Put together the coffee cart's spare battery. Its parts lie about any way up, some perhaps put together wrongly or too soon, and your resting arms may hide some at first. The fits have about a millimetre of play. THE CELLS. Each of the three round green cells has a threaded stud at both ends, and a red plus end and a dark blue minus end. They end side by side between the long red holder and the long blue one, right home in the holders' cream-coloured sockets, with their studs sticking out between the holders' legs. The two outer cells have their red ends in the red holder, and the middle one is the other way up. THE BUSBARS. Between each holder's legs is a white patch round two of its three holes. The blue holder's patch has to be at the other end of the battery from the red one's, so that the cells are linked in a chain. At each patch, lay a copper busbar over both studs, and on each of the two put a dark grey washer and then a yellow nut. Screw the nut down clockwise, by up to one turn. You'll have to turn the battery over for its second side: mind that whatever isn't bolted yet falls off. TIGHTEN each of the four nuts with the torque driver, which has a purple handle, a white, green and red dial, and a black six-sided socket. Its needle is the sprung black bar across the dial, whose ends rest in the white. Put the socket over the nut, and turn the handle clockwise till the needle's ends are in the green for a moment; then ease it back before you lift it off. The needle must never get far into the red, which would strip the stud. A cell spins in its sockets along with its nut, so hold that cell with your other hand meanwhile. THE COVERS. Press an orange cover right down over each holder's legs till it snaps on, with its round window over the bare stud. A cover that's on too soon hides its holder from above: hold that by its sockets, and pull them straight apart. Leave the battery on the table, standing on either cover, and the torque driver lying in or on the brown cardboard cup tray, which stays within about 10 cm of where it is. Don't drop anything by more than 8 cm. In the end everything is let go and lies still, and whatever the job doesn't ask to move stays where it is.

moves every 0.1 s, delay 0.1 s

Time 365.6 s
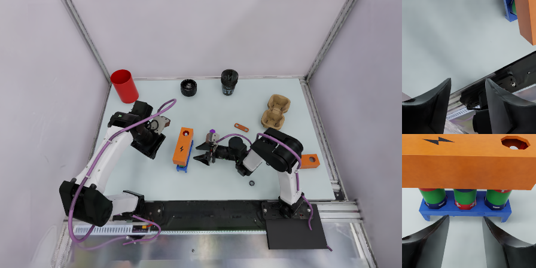C560 R490724358402510520520500598046 L447701347512597519582501443047

hold
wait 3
R495501501499501501500
R491503503
R486503503
R485503504
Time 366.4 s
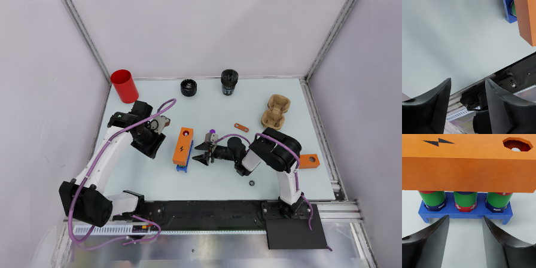C560 R488725358402510520520499598046 L447701347513597520582501443047

R485501504
R486501505499502502500
R488503504
R490505504498502501500
R491502503
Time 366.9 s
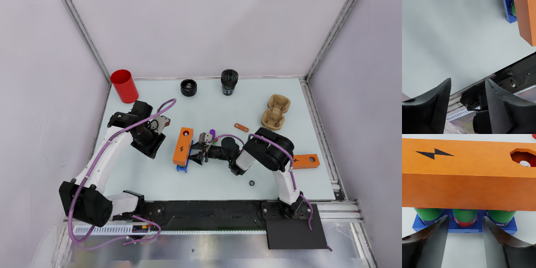C560 R482726359402508520520498598046 L447701347513597520582501443047

R491500504
R491499503498500502500
R491500502
R493501501
R496501500
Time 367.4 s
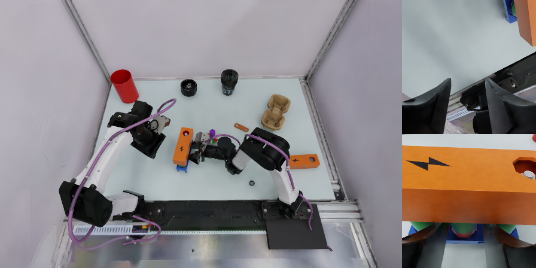C560 R478726360402506520520498598046 L447701347513597520582501443047

hold
R500502501
R501502501
R501502501
R501502501
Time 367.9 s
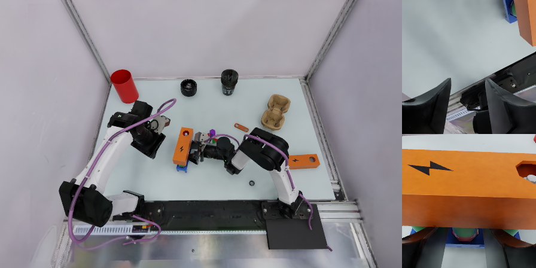C560 R478725360402506519519498598046 L447701347513597520582501443047

R501502501
R501502501
R501502500
hold
hold
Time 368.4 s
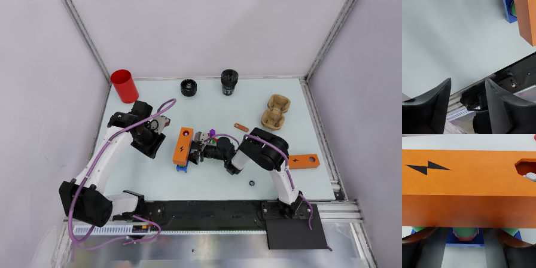C560 R478726360402506520520500598046 L447701347513597520582501443047

R501501500501500500474
R501501500501500500474
R501501500501500500481
R500501500501500500485
R500501500501500500485
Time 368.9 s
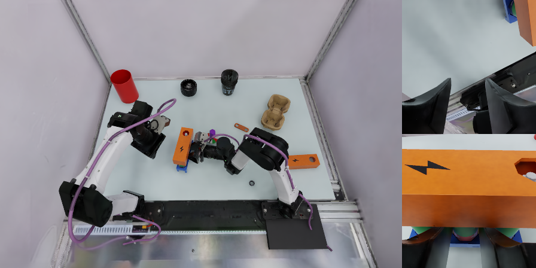C560 R478726360402506520520500598036 L447701347513597520582501443047

R500501500500500500485
hold
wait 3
R509518491494499483490
R518535482488499467490
R525532476487498460490
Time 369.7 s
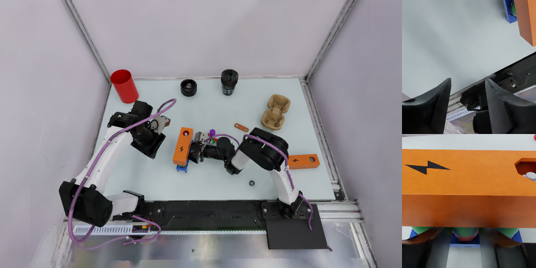C560 R478726360402508520520500598036 L447701347513597520582501443047

R531529471487497457490
R537529468487495458490
R541527467488495459490
R545525467489494460490
R549523467490494461490
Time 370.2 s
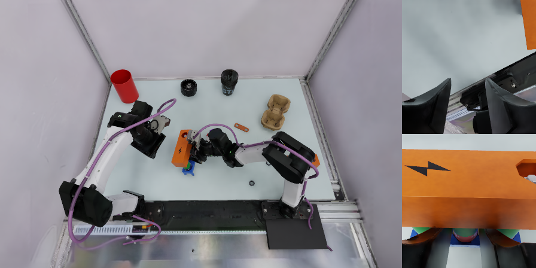C560 R483725356412543518520500598036 L447701347513597520582501443047

R552523468491494461490
R554521469491494461490
R556520471491495462490
R557518473491496462490
R558517474492497462490
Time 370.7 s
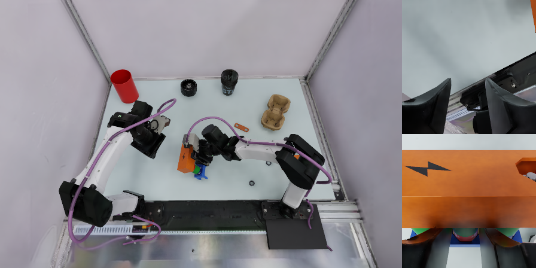C560 R492727351431572511515499599036 L447701347513597520582501443047

R558516476492497462490
R554515478493497463490
R548513482493496465490
R542511485494496467490
R538509486494496468490
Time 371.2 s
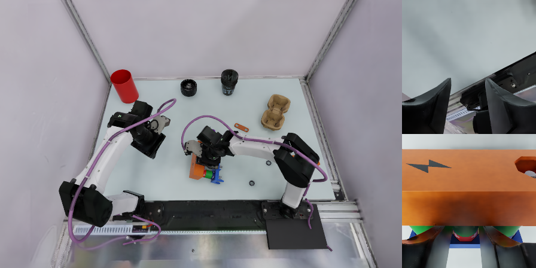C560 R505732347461592507513498599036 L447701347513597520582501443047

R533506488495496469490
R529503489495496469490
R515502493496496476490
R503501496497496482490
R502499495498497488490
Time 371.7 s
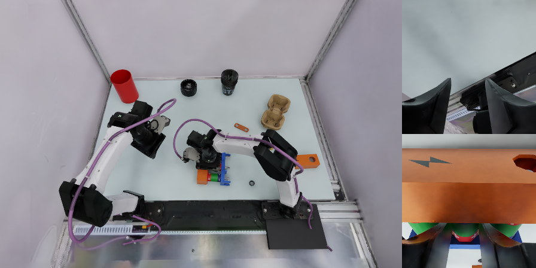C560 R513738346495600502509499600036 L447701347513597520582501443047

R504499495498498492490
R507499493498499495490
R508499493497499496490
R507499494498499496490
R506499494498499496490
R506499494498499496490
R506499494498499496490
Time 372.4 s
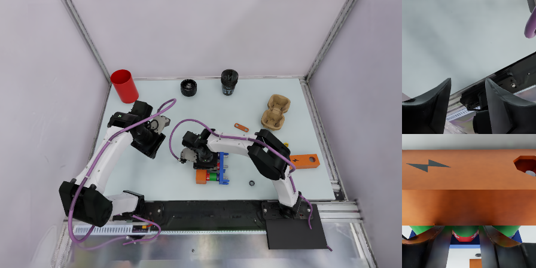C560 R511738346502600502507498600036 L447701347513597520582501443047

R506500494498500497490
R506500494497500497490
R506500494497500498490
R506500494497500498490
R505500495
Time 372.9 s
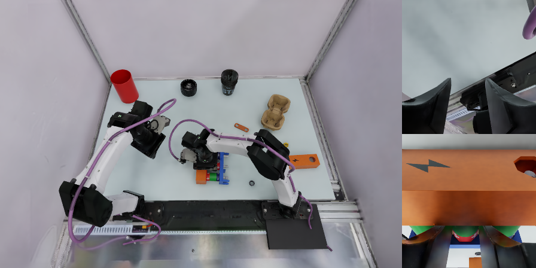C560 R511738346503600502506497600036 L447701347513597520582501443047

R505500496
R505500496
R504500497
R503500498
hold
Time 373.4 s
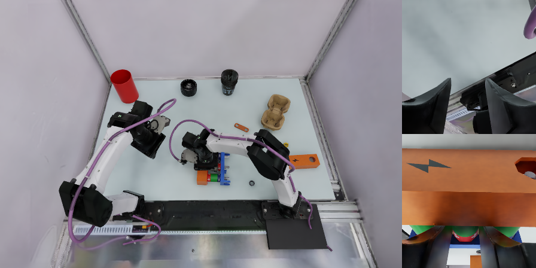C560 R513738345505600500506499600036 L447701347513597520582501443047

hold
hold
hold
R500501501501500500514
R500501501501500500511
R500500501501500500509
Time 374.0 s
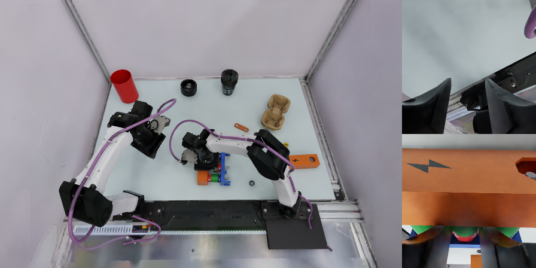C560 R514738344506600499506500600041 L447701347513597520582501443047

R494500504502500503500
R491499506503500504500
R491499506502500504500
R493499504502500503500
R496499503501500502500
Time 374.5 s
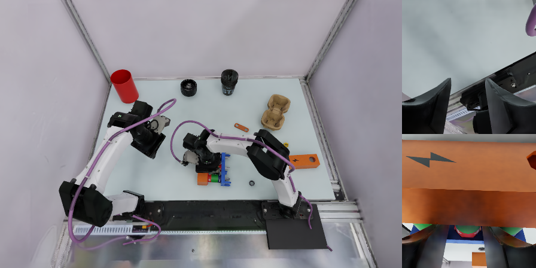C560 R515738344508600498506501600046 L447701347513597520582501443047

R497494502
R497489502
R500482500500500500500
R502475499500500499500
R501466500
R499459500
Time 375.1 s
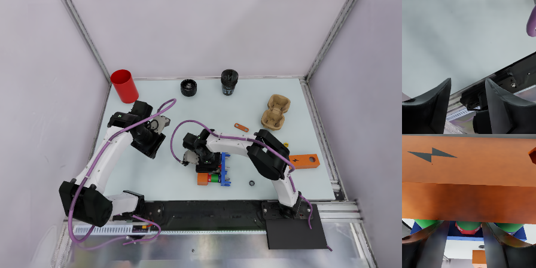C560 R515737343509600498506502600046 L447701347513597520582501443047

R491453505503498506500
R483449510504497510500
R494454532507501517500
R508461552508506522500
R527473569509511524500
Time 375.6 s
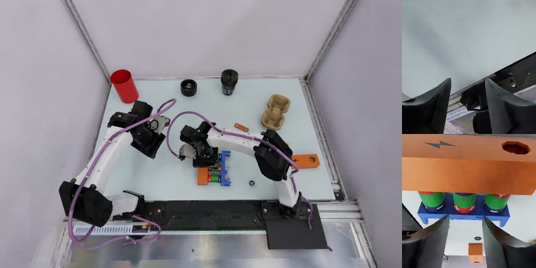C560 R512725347502600500505500600046 L447701347513597520582501443047

R536483582510515526500
R536495582511515526500
R531502579511513526500
R530504578512512526500
R529503579513512526500
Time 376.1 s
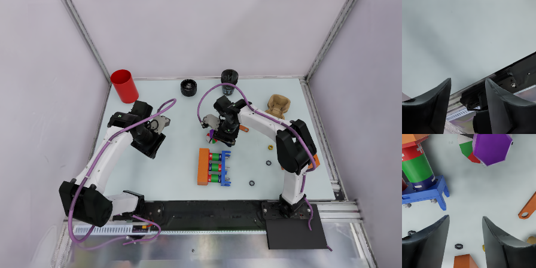C560 R531724374480598508531498595046 L447701347513597520582501443047

R530505575512512524500
R530511570510512520500
R525516553506509515500 L515505503501506502500
R519516541504507511500 L530511506502511504500
R507505528505503508500 L552519504500522507500
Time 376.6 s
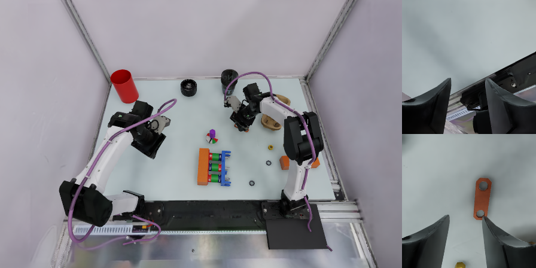C560 R546729396464591521549500587046 L447701347512597520582501443047

R498495522506500506500 L565525503499529508500
R494491518507499505500 L570527501498532508500
R494490517506499505500 L572526502499533508500
R495491516506499504500 L570523503499533507500
R496491515506499504500 L569523502498535508500
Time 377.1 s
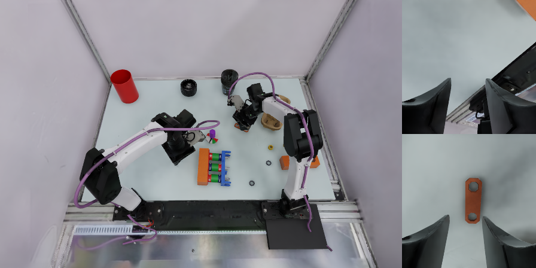C560 R548733399461590522552502585046 L474712344505600507550503414047

R497492514505499503500 L568524501497535509500
R498495511504500502500 L566524499497536509500
R500497507 L560521498497532508500
R501501502 L551519497497529508500
R501502499 L539513498498521506500
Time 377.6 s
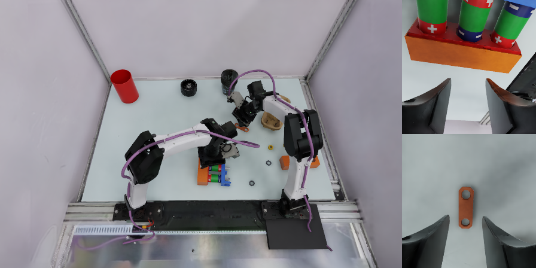C560 R547730403458587526551499586046 L502723345497600502511502401047

R501502498 L530510499499516504500
R501501498 L513505498499511503500
R501501498 L503501498499507503500
R501501498 L497499498499505503500
R501501498 L497499498499504503500
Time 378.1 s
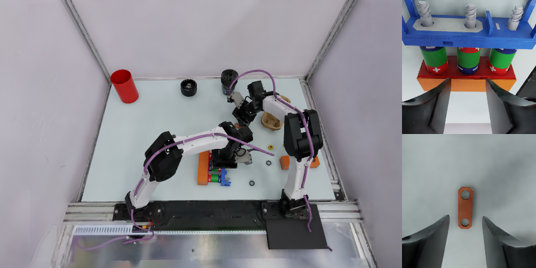C560 R547730403458587526551499586046 L513726345495600501498501400047

R501501498 L497500498499504502500
R501501498 L496501498499504502500
R501501498 L497501498500503502500
R501501498 L497501498
R501501498 L498501498
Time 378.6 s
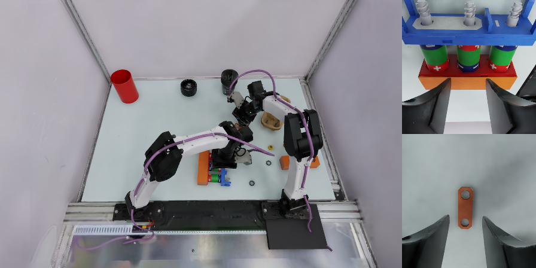C560 R547730403458587526551499586046 L513726345494600501495501400047

R501501498 L498501498
R501501498 L498501499
L498501499
R501501498 L498502499
L498501499
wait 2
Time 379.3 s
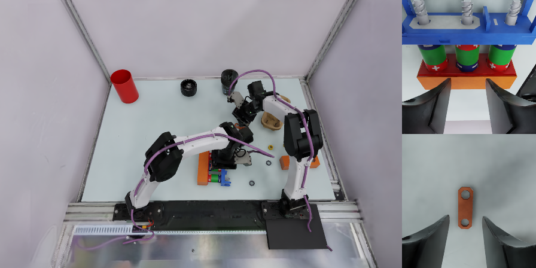C560 R547730403458587526551499586046 L512726345493600501494501400047

R501501498
R501501499
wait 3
L502506502500501500500
L504512503501503501500
L506518503501503500500
L508524503501503500500
L507526503
L507524503
L506521503
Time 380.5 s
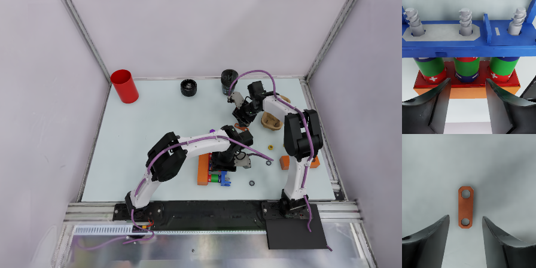C560 R547730403458587526551499586046 L512731344492600501492501400047

L506515503
L505513503
L503512502501501500500
L501513501500501501500
L500514500
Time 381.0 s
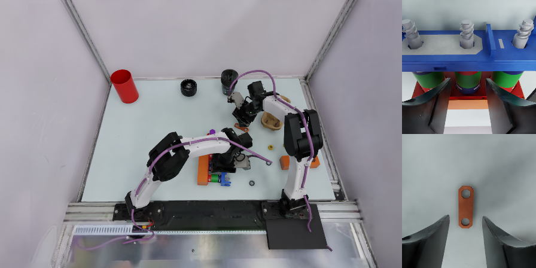C560 R547730403458587526551499586046 L513735345492600502492501400047

L500514500499501502500
L500512500
L502509501
L503506501
L503505501
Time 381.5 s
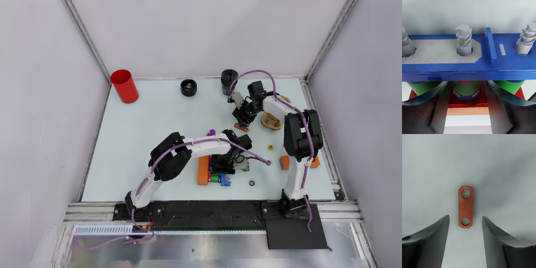C560 R547730403458587526551499586046 L512738344490599501492500400047

L503504501
L503505501
L503504501
L502503501
L502500501
L502499501
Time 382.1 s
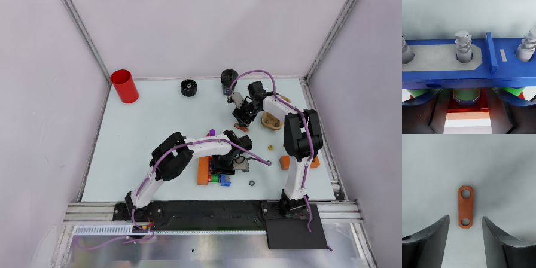C560 R547730403458587526551499586046 L512740344490599501492500400047

L501498501
L501498501
hold
hold
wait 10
L500500500500500500473
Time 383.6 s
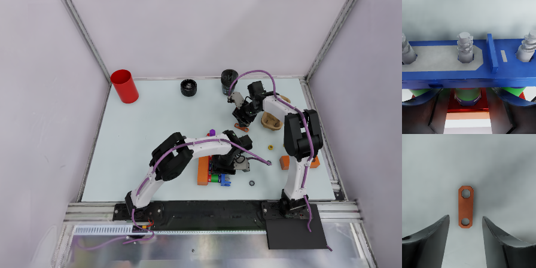C560 R547731403458587526551499586046 L513739345490600501491500400047

L499500500500500500473
L499500500500500500481
L499500500500500500485
L499500499500500500485
L499500499500500500485
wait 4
L518495500499499488490
L536490500497499475490
L545483502498498467490
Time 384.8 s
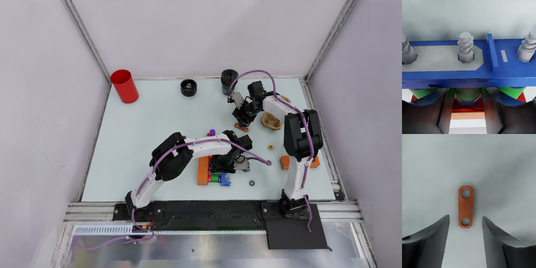C560 R547731403458587526551499586046 L513739345490600501491500400036

L555477502497498460490
L557472505497497458490
L556469508498497457490
L554466510498496456490
L554464511499496455490
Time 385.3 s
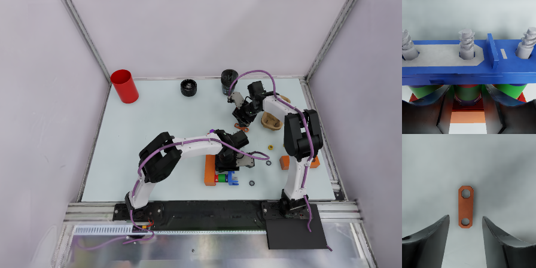C560 R547731403458587526551499586046 L522735344523597499493501400036

L555462511499496454490
L556460512500497453490
L555458512501498452490
L553456513501499452490
L550454513502499451490
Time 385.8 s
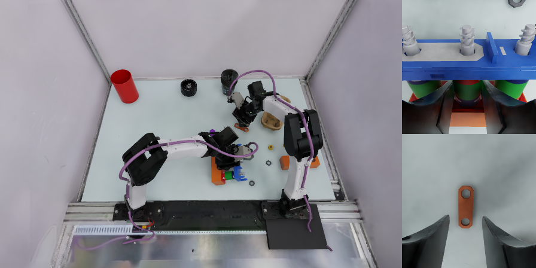C560 R547731403458587526551499586046 L530731345556583501500502400036

L548451514503500451490
L543450514504500450490
L540447514505501450490
L534446513507501450490
L529445512508501450490
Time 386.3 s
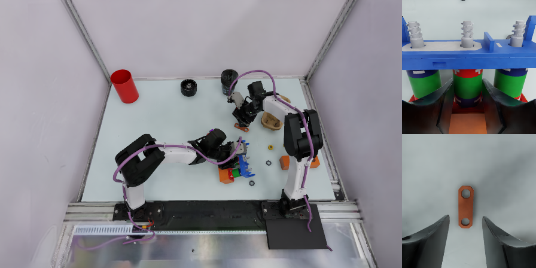C560 R547731403458587526551499586046 L537728348581558505505501400036

L524448511508501451490
L520451511509501451490
L511476510505500462490
L503501508501500472490
L500502505501500481490
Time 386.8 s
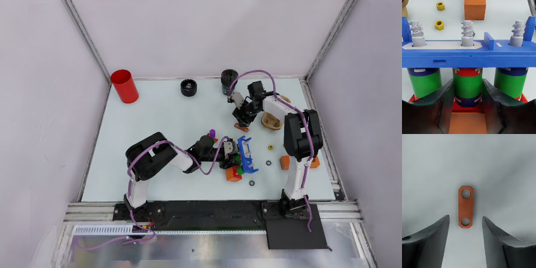C560 R547731403458587526551499586046 L541725350597524509509501400036

L498503503500500490490
L496505501499499496490
L497505501
L497505501
L497505501
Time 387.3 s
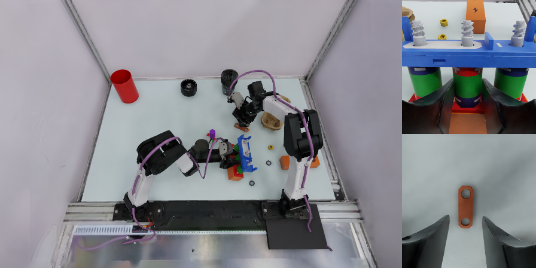C560 R547731403458587526551499586046 L542724351599508508508502400036

L497505501
L498505501
L498505501
L499505501
L499505500
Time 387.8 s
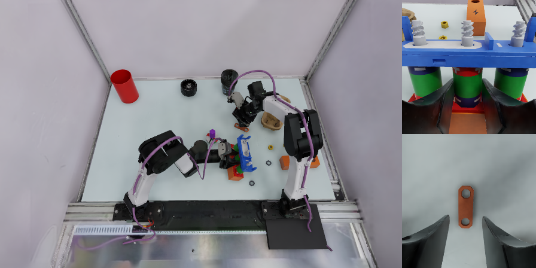C560 R547731403458587526551499586046 L542724351599506509509501400036

L499505500
L499505500
L499505500
L499505500
L499505500
L499505500
L499505500
L499505500
L499504500
L499502500498500503490
L499500500497500503490
L502496500498500503490
L504493501498499502490
L509493501
L514493500
L518492500
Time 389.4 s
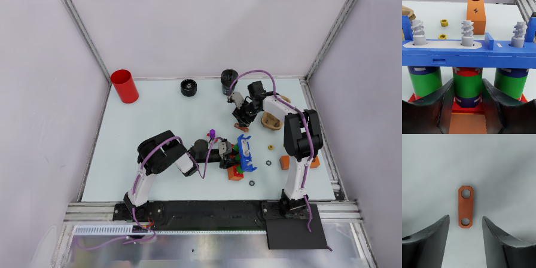C560 R547731403458587526551499586046 L542724351599507509509500400036

L521492501
L521491499501499499490
L519490497
L515490496502501497490
L513491496502502496490
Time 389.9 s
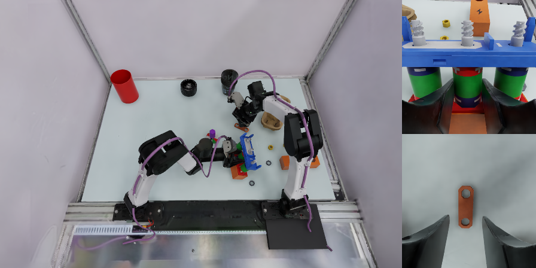C560 R547731403458587526551499586046 L546724353599509511511499401036

L511497495502502497490
L510503494501502498490
L509502493501502498490
L509501493501503499490
L505501493
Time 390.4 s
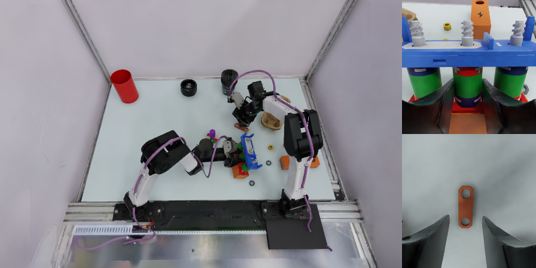C560 R547731403458587526551499586046 L547724353599507511511500401036

L502502492
L499502492
L496503493
L493503492
L491503491
L490504491
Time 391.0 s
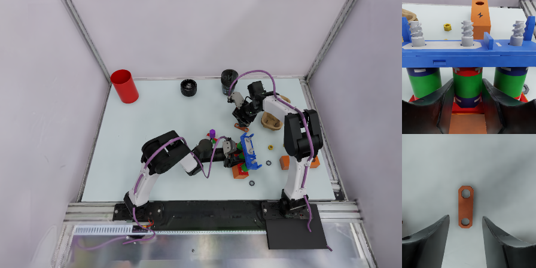C560 R547731403458587526551499586046 L546724353599506511511501401036

L488505492
L490505492499503501490
L490507493499503502490
L490509494498502503490
L490509494498502503490
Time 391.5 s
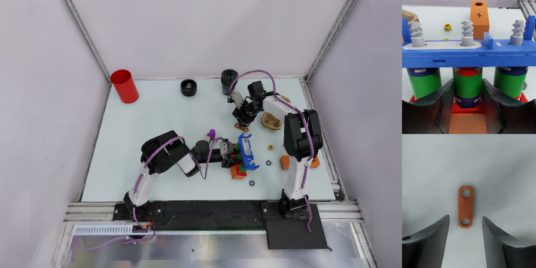C560 R547731403458587526551499586046 L544724352599504511511502401036

L492509494498502504490
L493509495498502504490
L495509495498502504490
L495510495497502504490
L495509495497502504490
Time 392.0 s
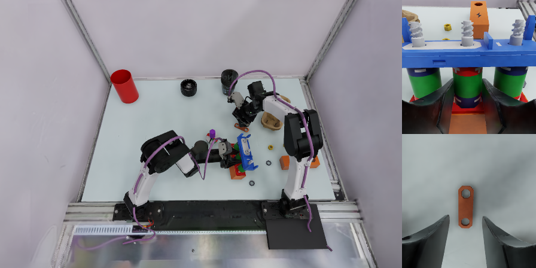C560 R547731403458587526551499586046 L543724352599503511510502401036

L495509495497501504490
L495509495498501504490
L495510495498501504490
L496509495498501504490
L496509495497501504490
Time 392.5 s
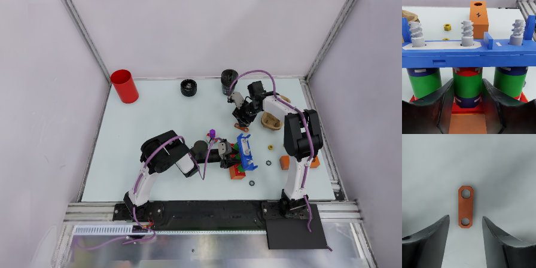C560 R547731403458587526551499586046 L543724352599503510510502401036

L496509495497501504490
L497508496497501505490
L497507497496501506490
L499503498496501506490
L500499500497500505490
L504498500498500504490
L509497501
L514496501
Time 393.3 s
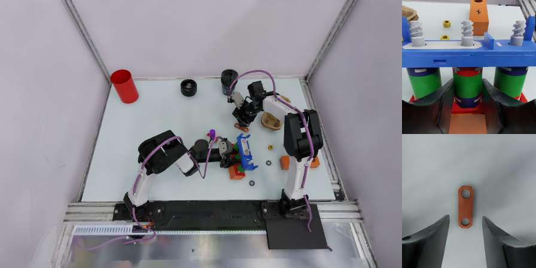C560 R547731403458587526551499586046 L543724352599507510510500401036

L517496500
L518494499501501499490
L518493499
L519491498503501497490
L516495497502501497490
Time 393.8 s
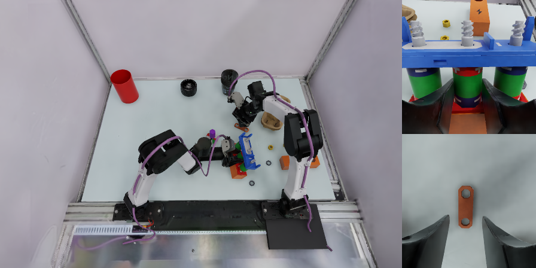C560 R547731403458587526551499586046 L545724353599509509510499400036

L514498496
L511501496502500498490
L510502496
L510502495
L509502495
